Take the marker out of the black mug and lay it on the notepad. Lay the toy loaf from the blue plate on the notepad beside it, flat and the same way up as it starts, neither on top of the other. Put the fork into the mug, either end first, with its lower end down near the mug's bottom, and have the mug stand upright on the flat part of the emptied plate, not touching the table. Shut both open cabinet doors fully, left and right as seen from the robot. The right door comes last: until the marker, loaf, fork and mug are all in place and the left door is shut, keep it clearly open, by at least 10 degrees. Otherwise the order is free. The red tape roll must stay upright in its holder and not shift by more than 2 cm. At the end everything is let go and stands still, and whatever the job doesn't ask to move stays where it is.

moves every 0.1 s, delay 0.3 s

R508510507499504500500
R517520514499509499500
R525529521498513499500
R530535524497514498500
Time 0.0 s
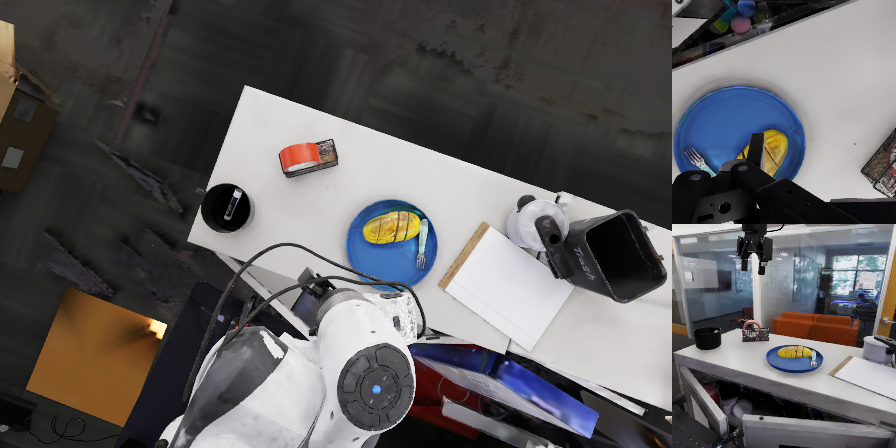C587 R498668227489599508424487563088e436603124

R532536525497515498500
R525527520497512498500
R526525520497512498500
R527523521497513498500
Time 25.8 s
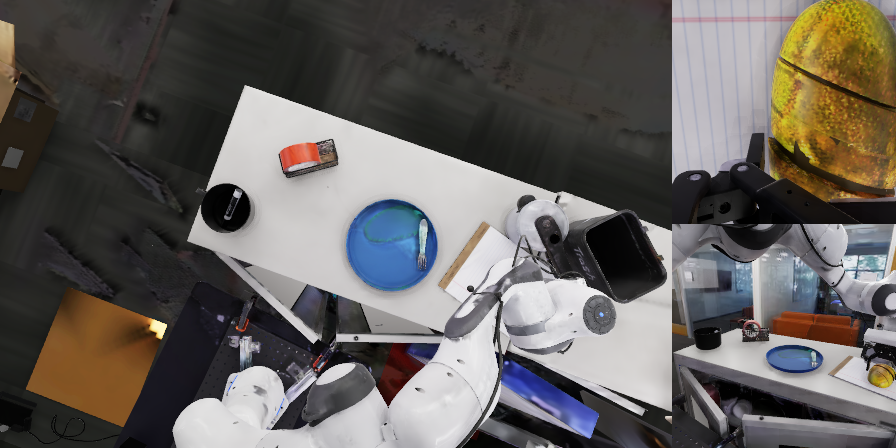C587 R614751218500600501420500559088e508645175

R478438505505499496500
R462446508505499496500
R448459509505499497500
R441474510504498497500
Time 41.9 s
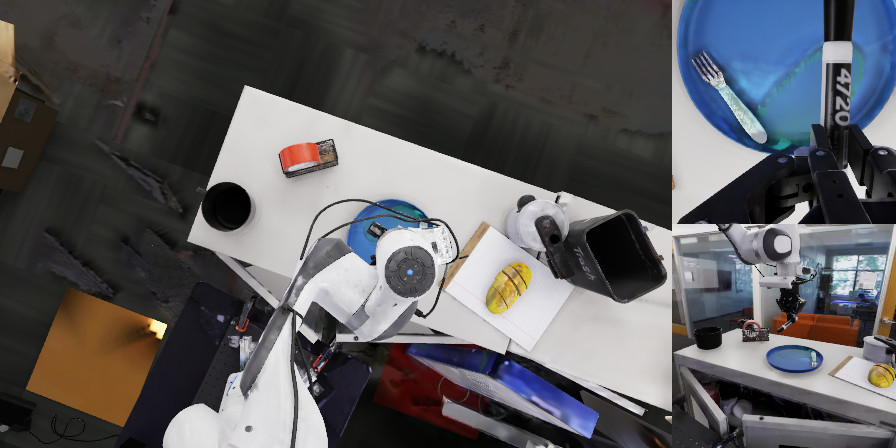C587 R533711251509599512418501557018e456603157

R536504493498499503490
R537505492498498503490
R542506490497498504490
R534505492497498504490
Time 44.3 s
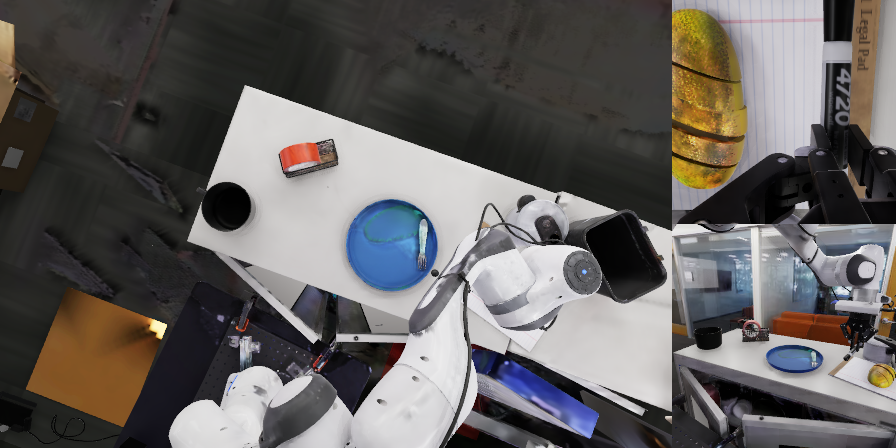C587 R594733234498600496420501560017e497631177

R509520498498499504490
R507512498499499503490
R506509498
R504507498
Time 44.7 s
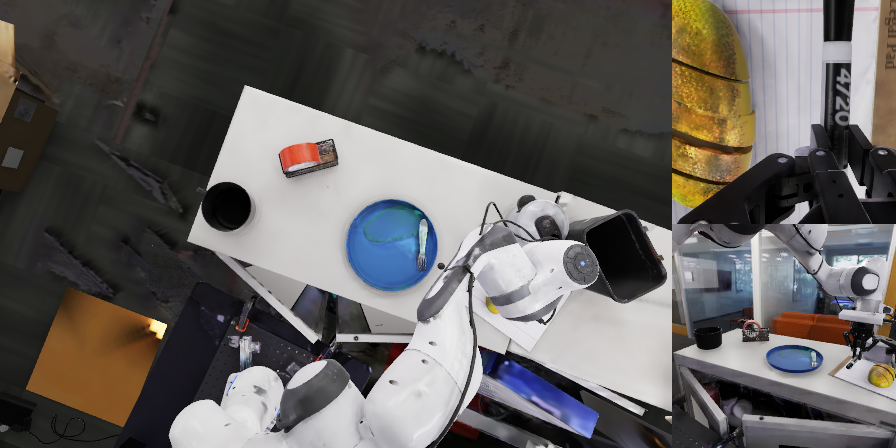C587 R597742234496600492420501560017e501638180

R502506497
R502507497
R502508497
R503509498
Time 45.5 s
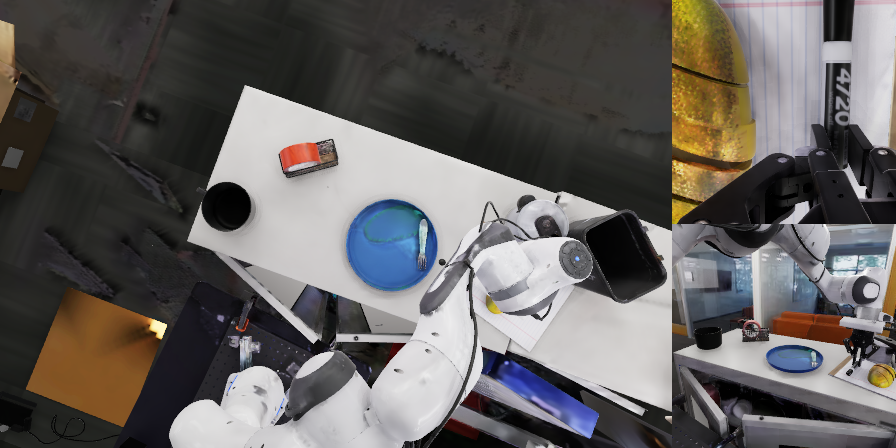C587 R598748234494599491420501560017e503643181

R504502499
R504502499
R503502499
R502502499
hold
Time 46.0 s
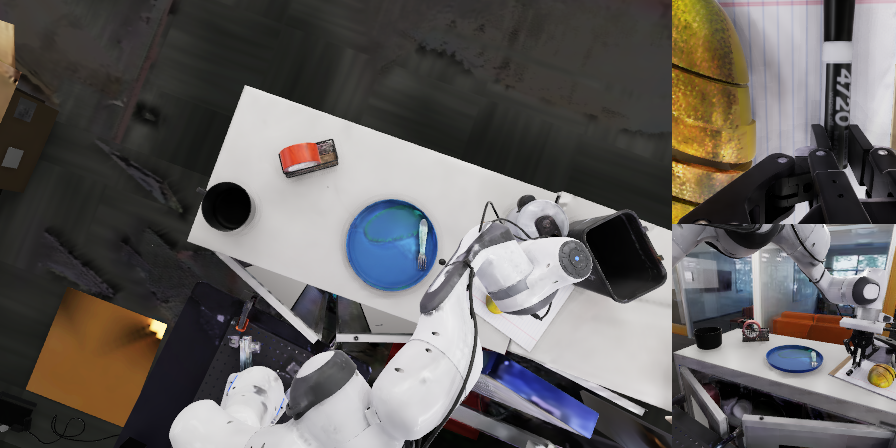C587 R598748234494599491420501560017e504643181

R499501502
R499501502
R499500502
R499500502
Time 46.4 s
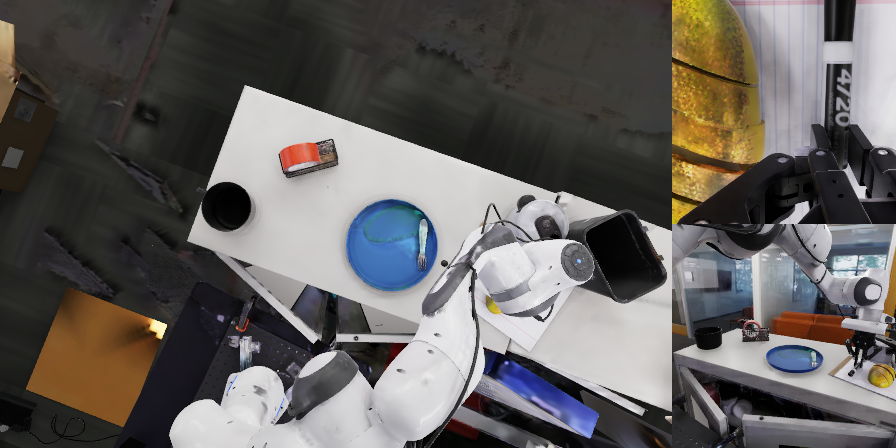C587 R599749233494599491420501559017e504644181

R499500502
R499500502
R499500502
R499500502
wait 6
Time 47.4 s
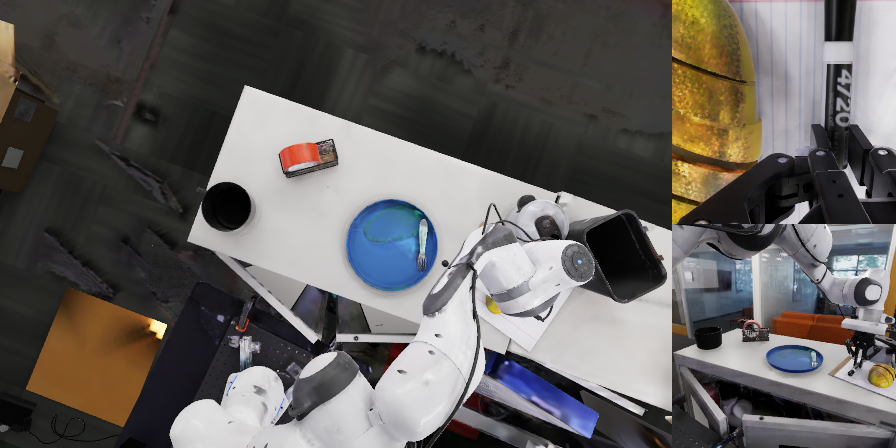C587 R599749233494599492420500559018e504644181

R500500500500500500514
R500500500500500500509
R500500500500500500509
hold
R501498499
R501498499
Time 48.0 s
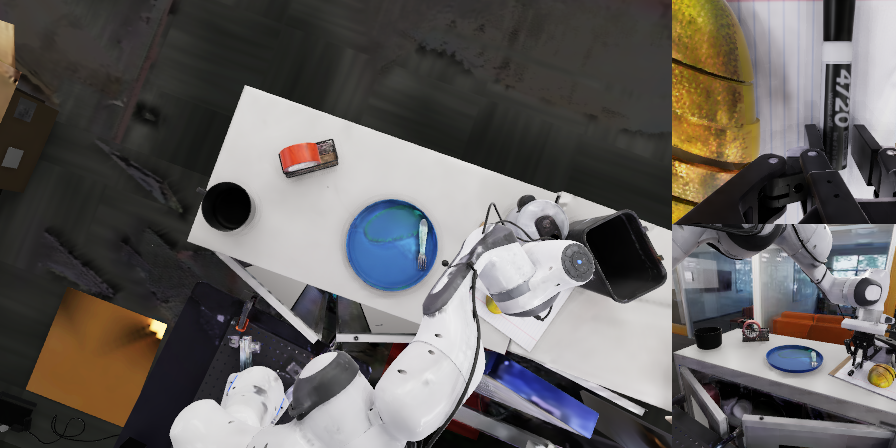C587 R598749233493599492420499560026e504644181

R501498499
R500499499
R500499498
R500499498
R500487498
R500475498499499500500
R493462500499491500500
R485453501498484500500
R471454504498481500500
R459460506497480500500
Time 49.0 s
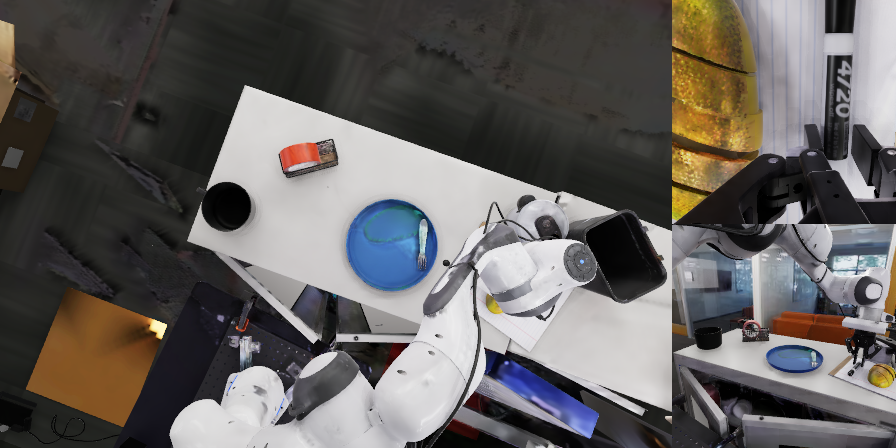C587 R600747234495600493419500559026e504643180

R455471504496482500500
R449481503496483500500
R446487503496484500500
R446490503497485499500
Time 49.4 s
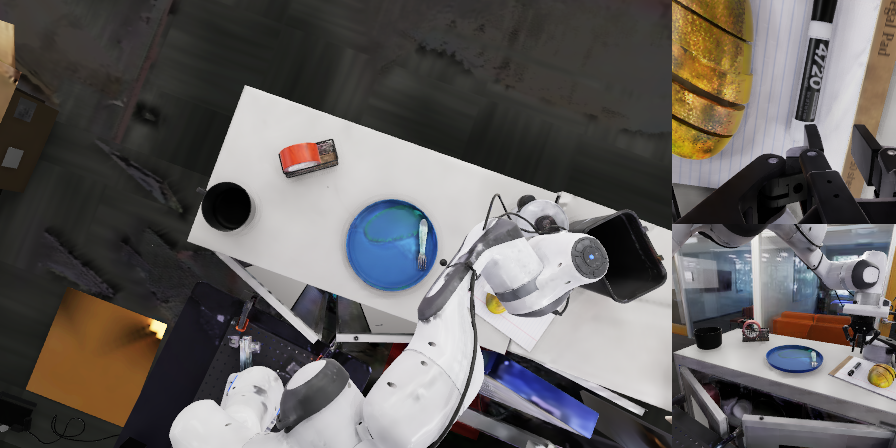C587 R596734239497600494410500544026e500637180

R445492504497486498500
R444494504497487498500
R446495504498489498500
R459496499498492498500
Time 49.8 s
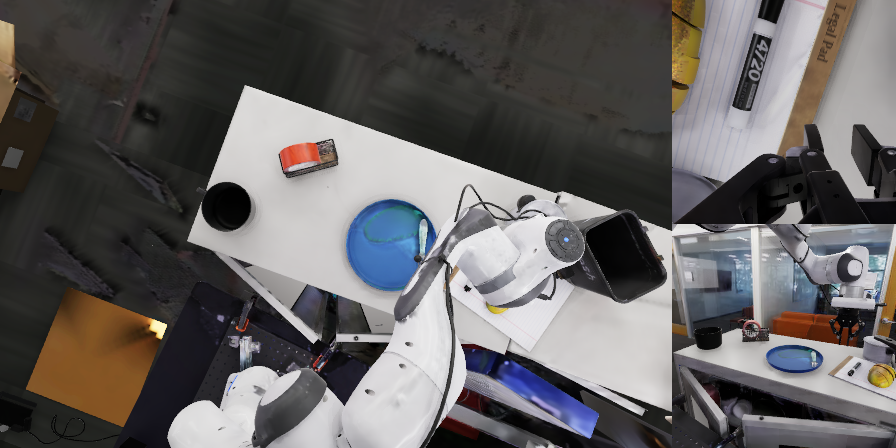C587 R583731244498600492405500530026e493629179

R465496497498492498500
R470497495498493498500
R472498496498493498500
R474498496498494498500
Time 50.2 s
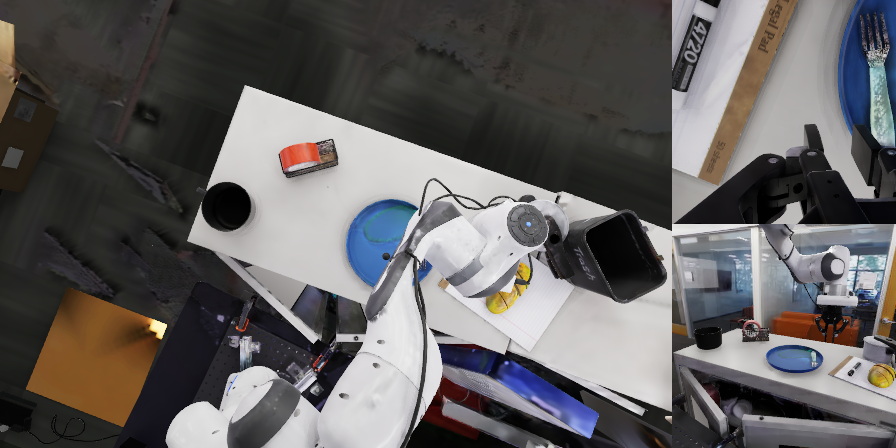C587 R571730249499600491402501520026e487623179

R477498496498495498500
R480498496499495498500
R482498495499496498500
R485497494499496498500
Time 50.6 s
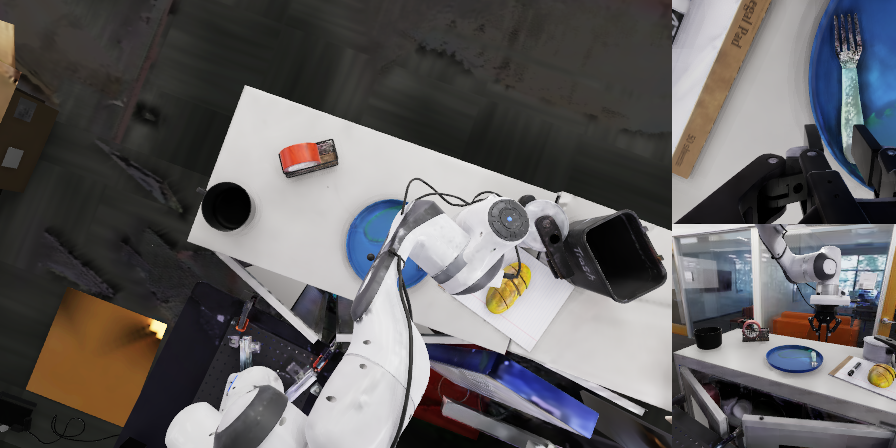C587 R564730250500600491401501515026e484621178

R486498494498495498500
R486499494498493498500
R486500495498493498500
R488500494499494498500
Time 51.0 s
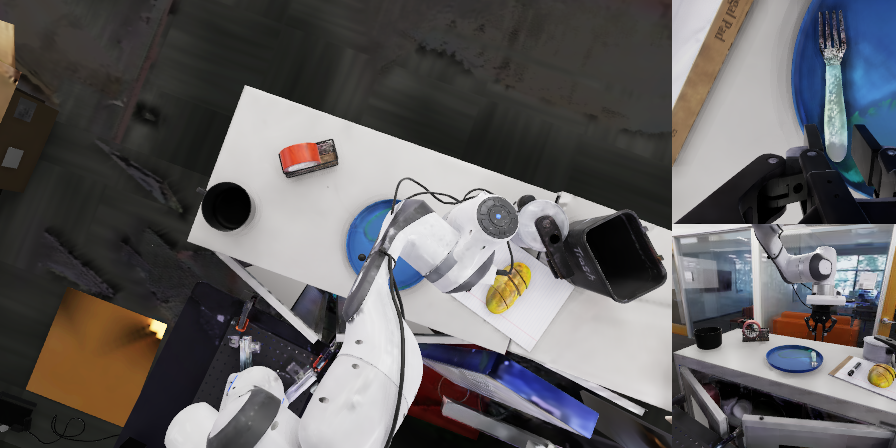C587 R561730251500600491401501512026e482620178

R491499493499496498500
R493498492499497498500
R494497492499498498500
R494496492499498498500
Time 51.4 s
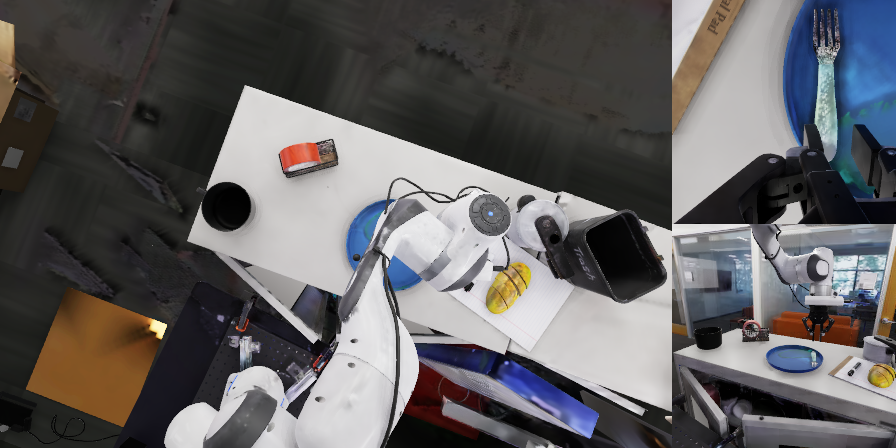C587 R559731252501600491400501507026e482619178

R494497492
R494497493
R495497495
R497498498
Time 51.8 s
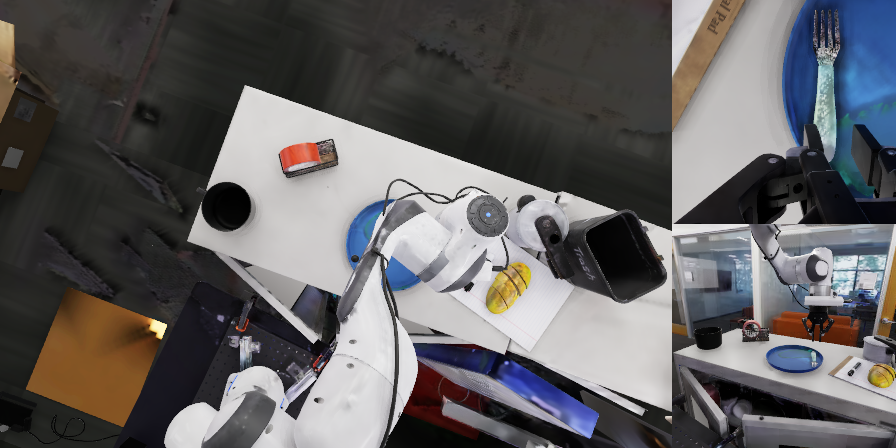C587 R559731251501600491400502506026e481619177

hold
hold
R502502501
R502502501
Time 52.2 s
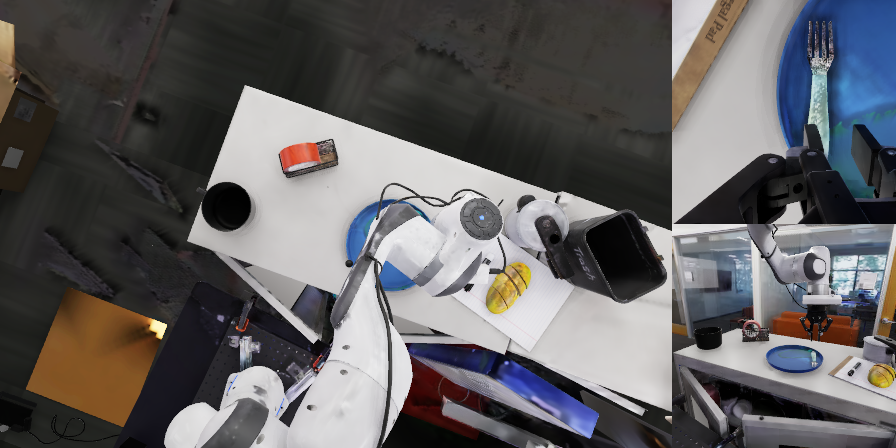C587 R557730250503599490400503505026e479617176

R502502501
R502502501
R502502501
R502502501
R502502501
R502501501
R502515499
R502527496499499500500
R501525496
R500529496
R500526497
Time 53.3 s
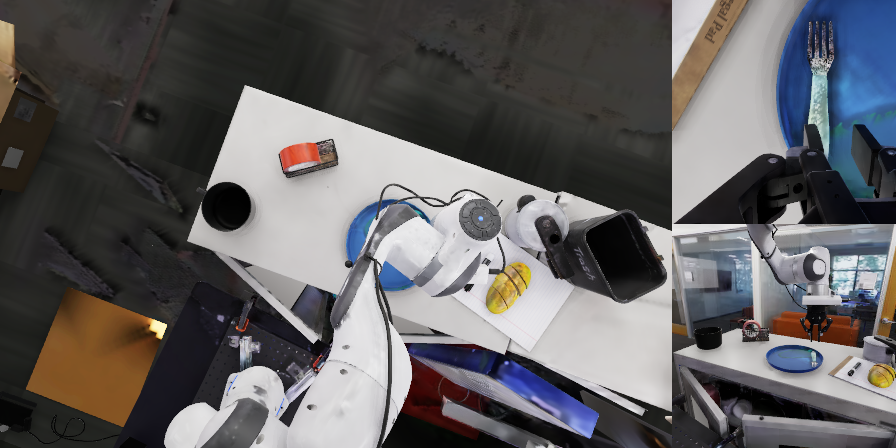C587 R557731250503599490400503505026e480617176

R500524497
R500521497
R499515498
R499512499
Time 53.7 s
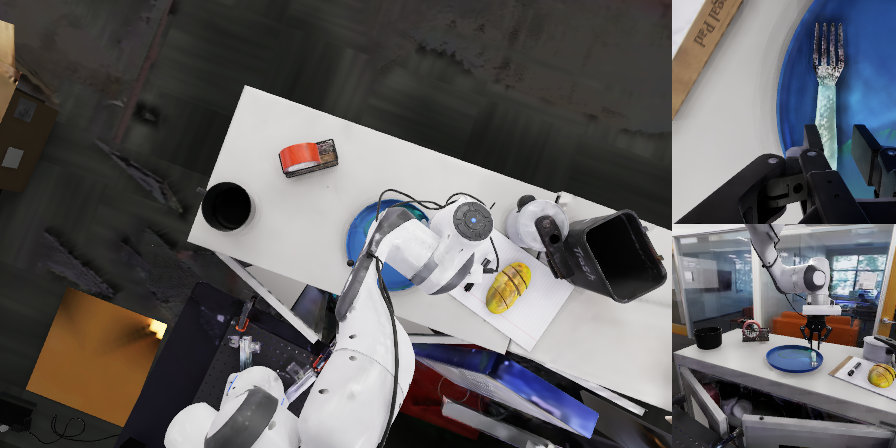C587 R558740249503599489400503504026e482620178

R499509499
R499509499
R499509499
R499510499
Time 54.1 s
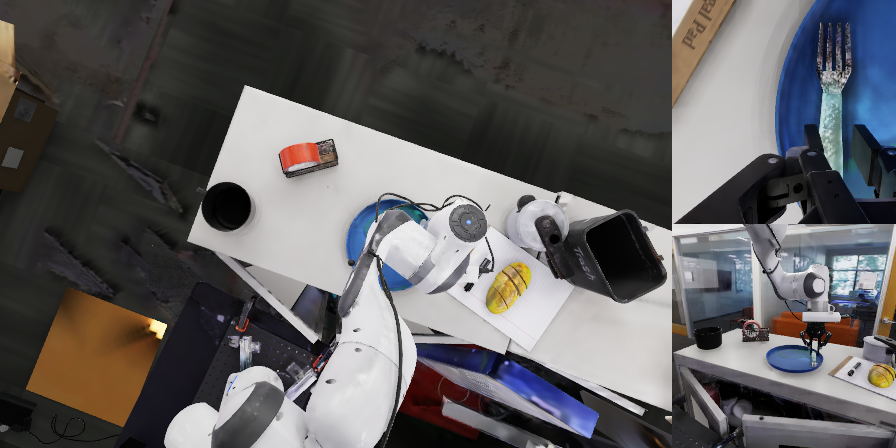C587 R558746248503599489400503503026e484622180

R499510499
R499507499
R499504499
hold
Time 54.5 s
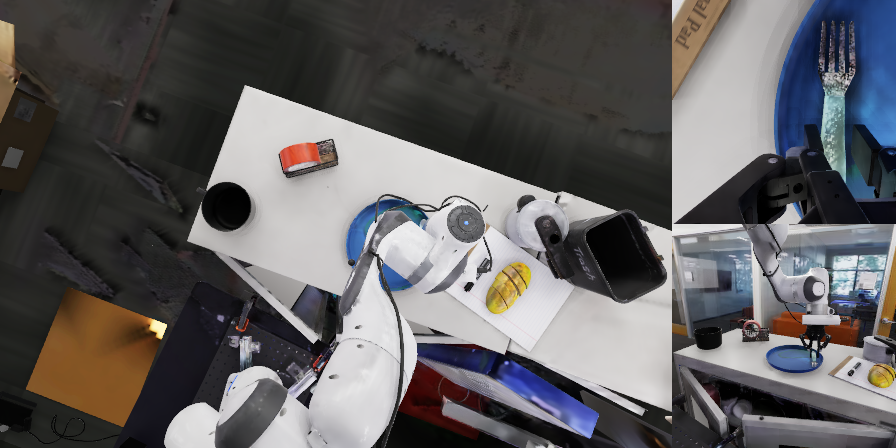C587 R558749248503599489400503503026e484623180

hold
hold
hold
R499499499500500500474
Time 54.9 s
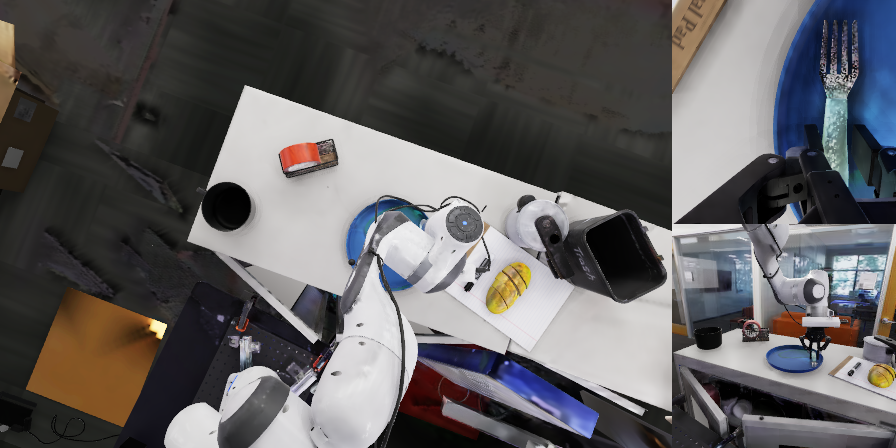C587 R558750248503599489400503503026e485623181

R499499499500499500474
R500499499500499500478
R500499499500499500483
R500499499500500500483
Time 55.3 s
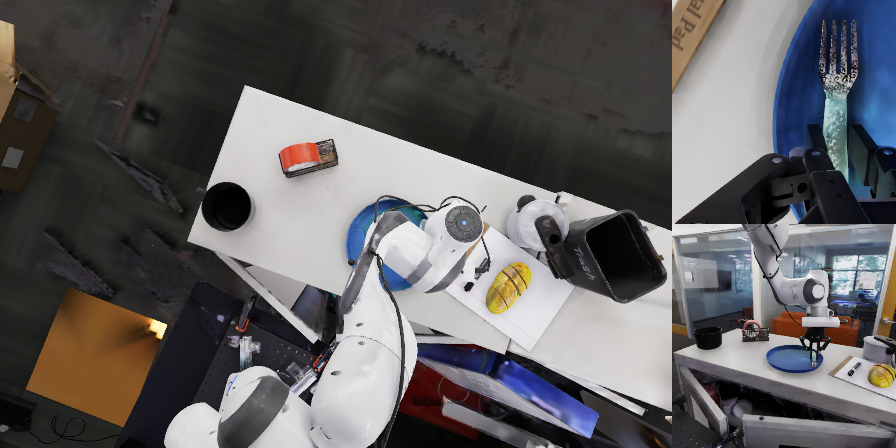C587 R558750248503599489400503504020e485623181

R500499499500500500483
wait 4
R499485500501498501490
R498471500502496501490
R493450501505490504490
R485434501507484507490
R471426501509480510490
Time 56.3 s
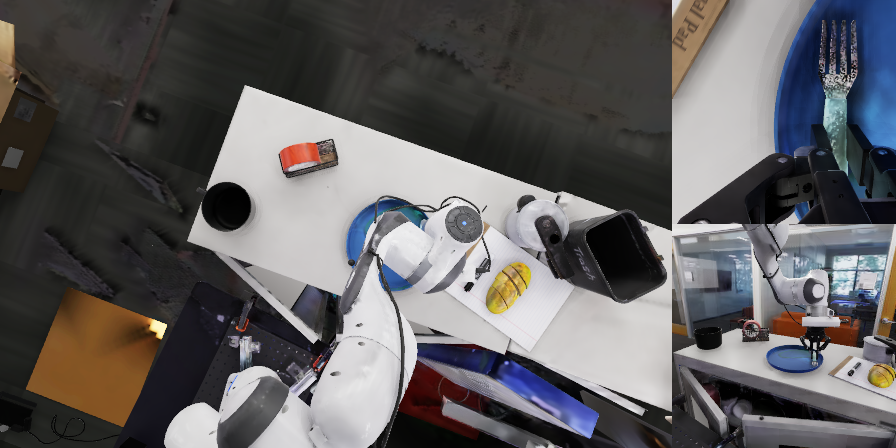C587 R558749248503599490400504503017e484622180

R461425502510478511490
R448433503510478511490
R438442505510478511490
R438457505508481510490
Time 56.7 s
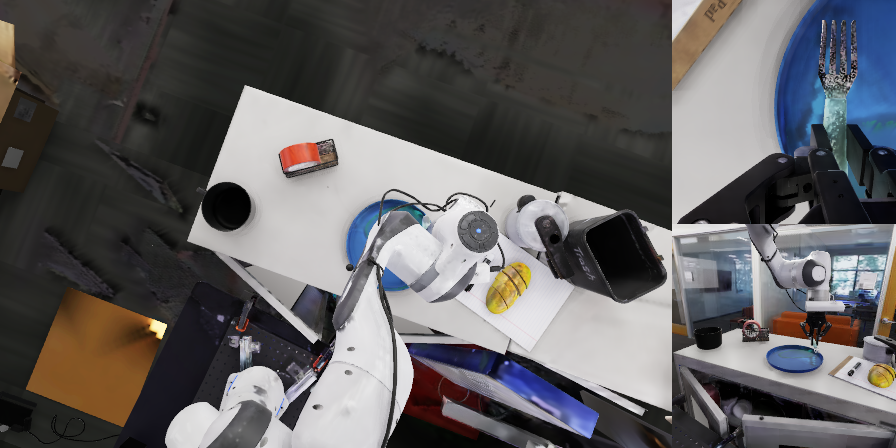C587 R556732250501600497401501488017e479616174

R441469504507483509490
R446476503506485508490
R461484502505489506490
R462486502504490506490
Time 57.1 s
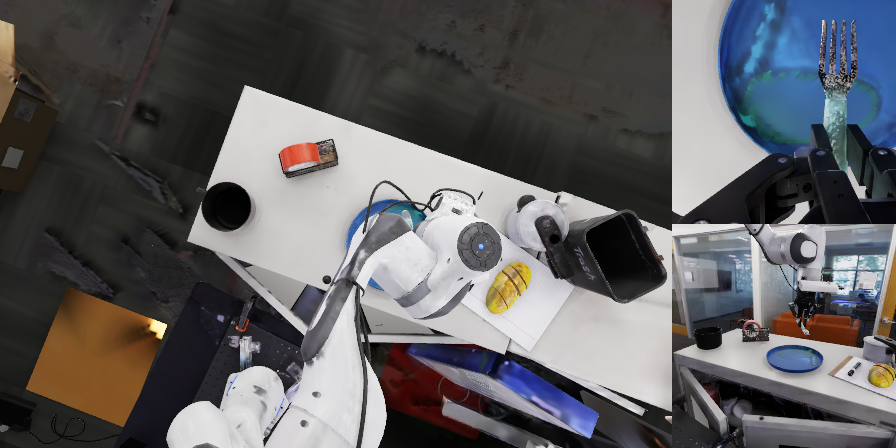C587 R540714253493600505405495468017e469608166

R459486504505490506490
R453484506505489506490
R461486506504492505490
R458486506504492505490
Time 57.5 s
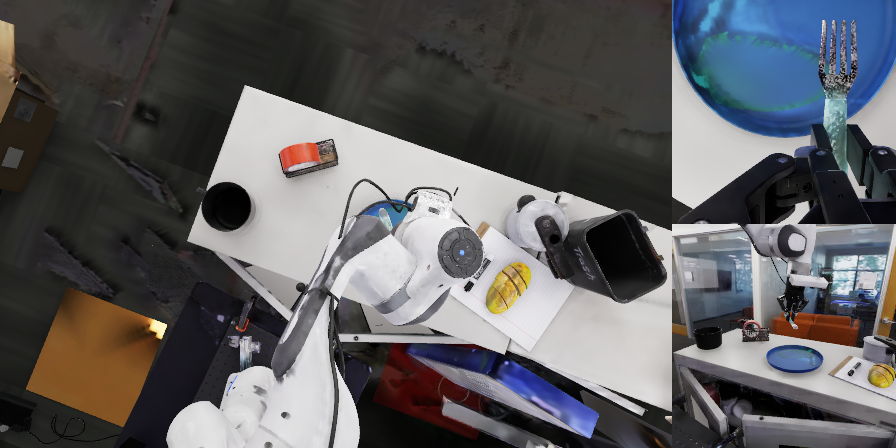C587 R528710254488599509410493458017e462605162

R455487507504491505490
R450487508505490506490
R459489506504492505490
R458489506504492505490
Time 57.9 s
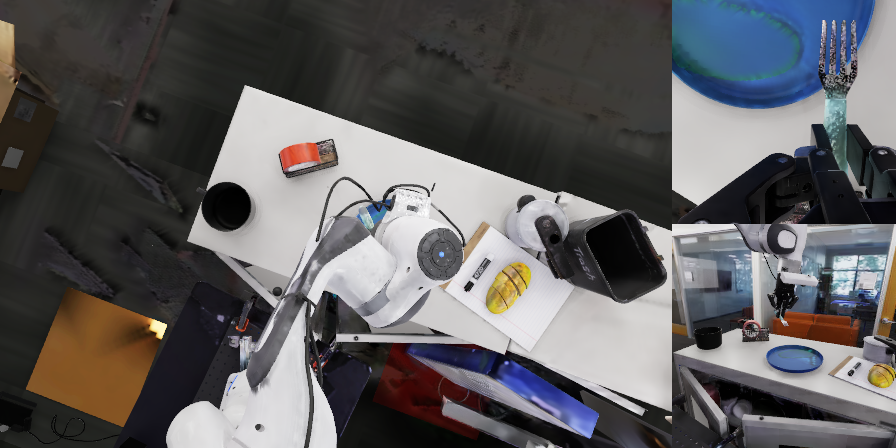C587 R517707256484598511414491450017e457603159

R456490507504492505490
R450490508504491505490
R459491507504492504490
R457491507504492504490
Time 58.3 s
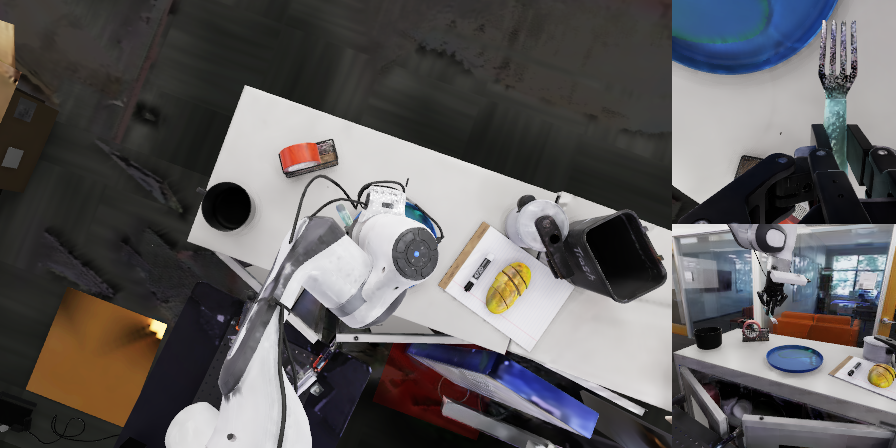C587 R506705258480597513418491444017e452602157

R456492508504492504490
R451492509505492505490
R460493508504493504490
R459493509504493504490
